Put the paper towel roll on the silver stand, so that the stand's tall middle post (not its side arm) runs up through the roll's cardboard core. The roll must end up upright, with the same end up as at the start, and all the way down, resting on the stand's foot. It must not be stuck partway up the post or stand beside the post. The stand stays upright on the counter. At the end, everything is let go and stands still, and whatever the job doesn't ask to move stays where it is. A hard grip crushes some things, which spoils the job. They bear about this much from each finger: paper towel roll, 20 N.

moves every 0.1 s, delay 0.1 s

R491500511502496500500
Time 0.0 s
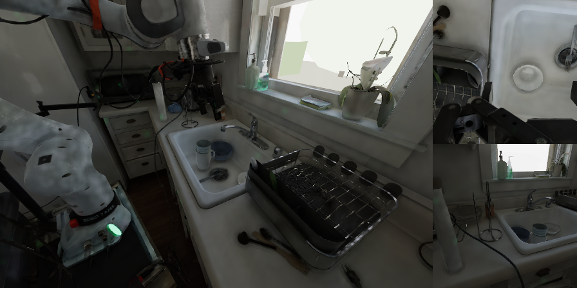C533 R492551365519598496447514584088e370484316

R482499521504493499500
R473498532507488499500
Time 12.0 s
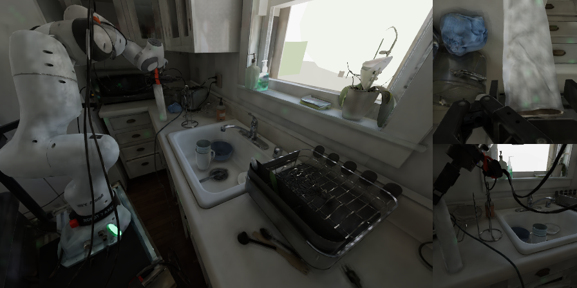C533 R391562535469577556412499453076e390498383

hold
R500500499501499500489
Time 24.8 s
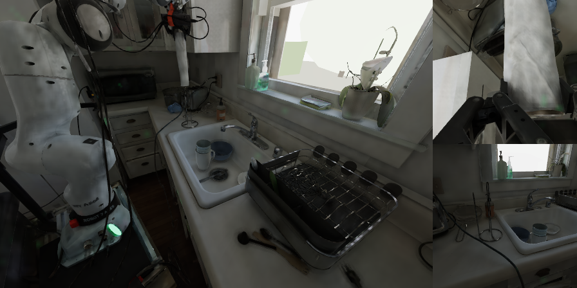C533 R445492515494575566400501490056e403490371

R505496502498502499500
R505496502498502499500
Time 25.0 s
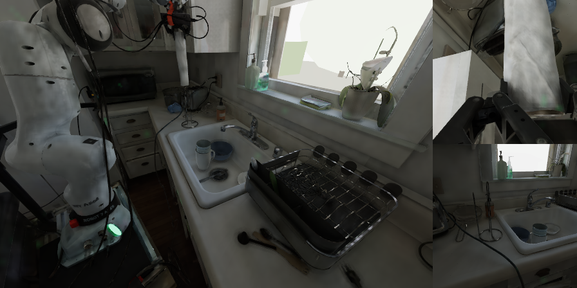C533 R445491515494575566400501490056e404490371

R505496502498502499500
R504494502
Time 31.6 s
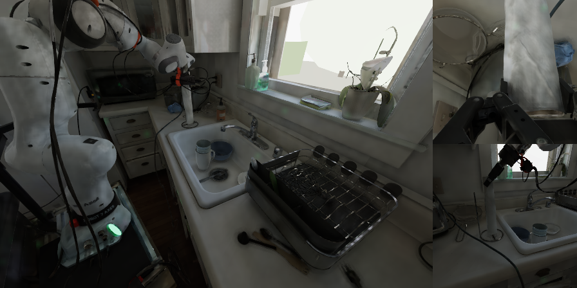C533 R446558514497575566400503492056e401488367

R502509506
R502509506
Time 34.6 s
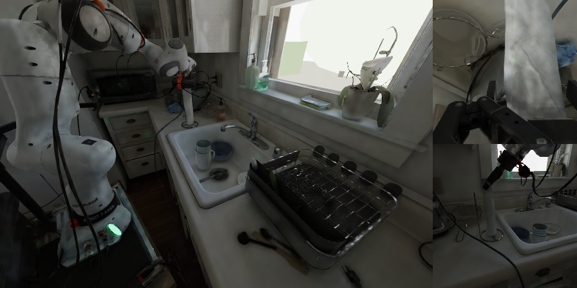C533 R447561516496574567400502492080e402489370

hold
R500503499
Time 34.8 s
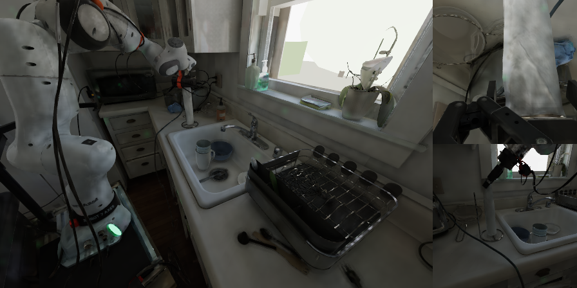C533 R447560516496574568400501492080e402489369

R501503499
R501495491499501500508
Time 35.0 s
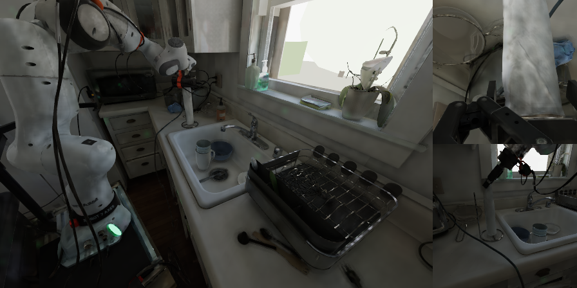C533 R446560515495574567400501492080e402489369

R502486482499501500508
R503476466499501500506
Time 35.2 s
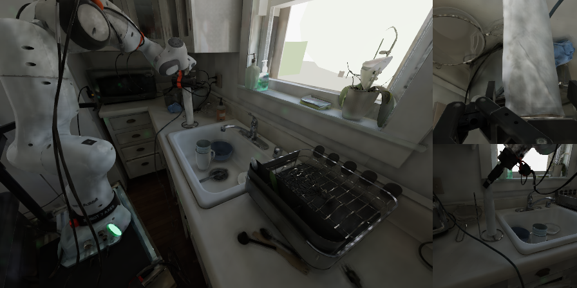C533 R447560515495574567400501492085e402488368

R503469451
R502471447
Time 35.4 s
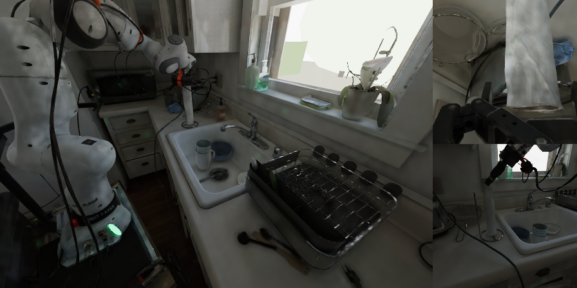C533 R448557512496574567400502491088e401487365

R500477450
R498485457
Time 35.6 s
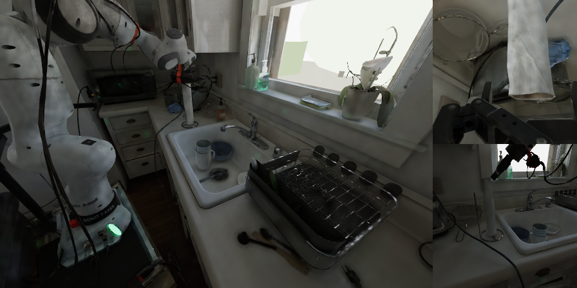C533 R449551506496574568400503491088e401484359

R497492466
R498497474
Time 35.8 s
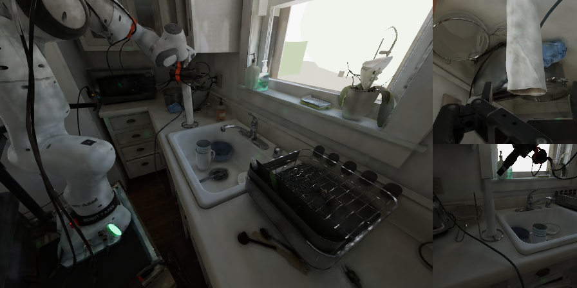C533 R449548500495573568400502491088e401483353

R499498479
R500498482
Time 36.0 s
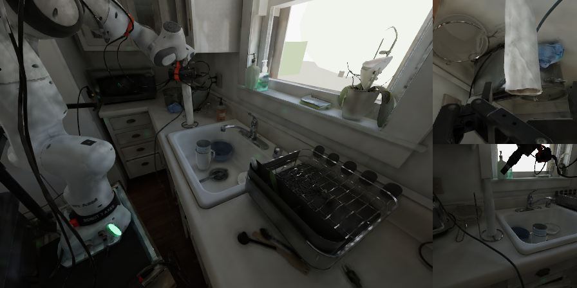C533 R448547497495573568400502491088e400482350

R500498484
R500497485
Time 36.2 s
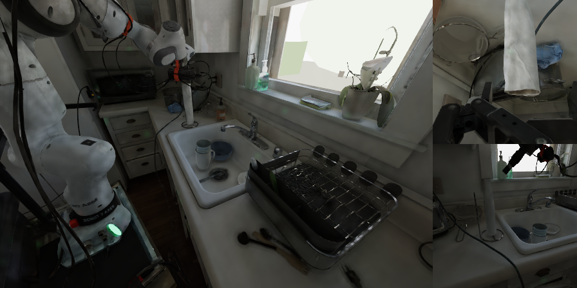C533 R448547495495574568400502491088e400481348

R501497486
R501497486
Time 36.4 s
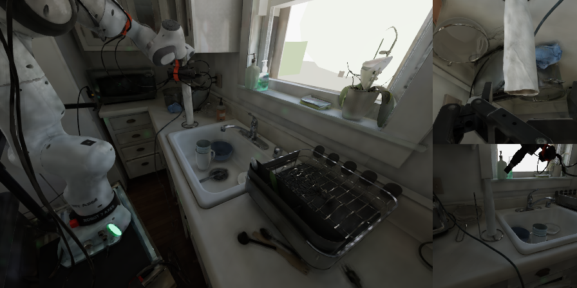C533 R448546494495574567400502491088e400481347

R501498488
R501500491
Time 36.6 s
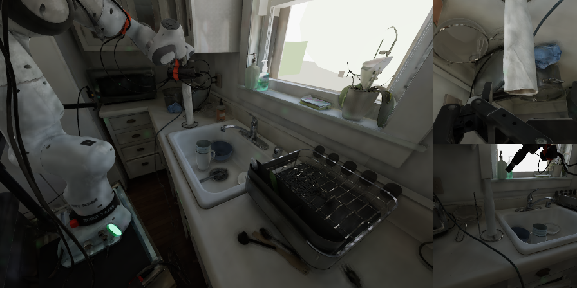C533 R449546492495574567400502491088e400481345

R500501493
R500502495
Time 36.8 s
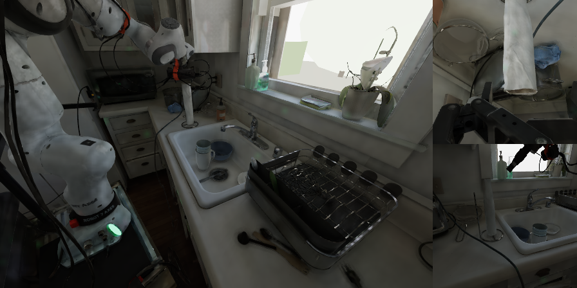C533 R449545492495574568400502491088e400481344

R501502496
R501501496
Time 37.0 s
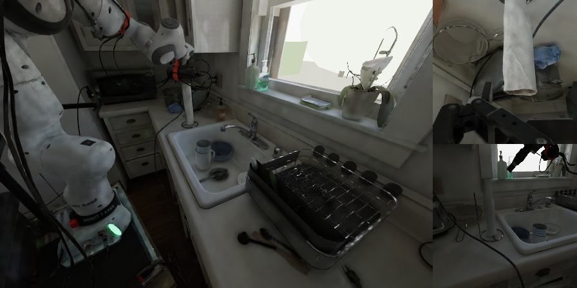C533 R448546491495574567400502491088e400481344

R501500497
R500500498
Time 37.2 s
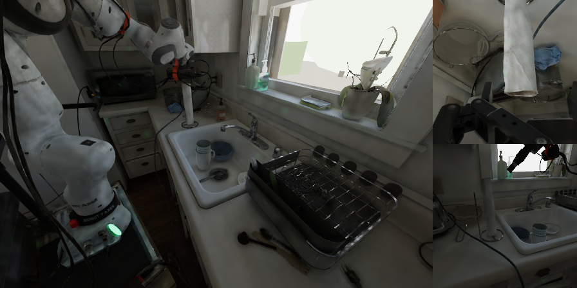C533 R449546491496574567400502492088e400481344

hold
hold
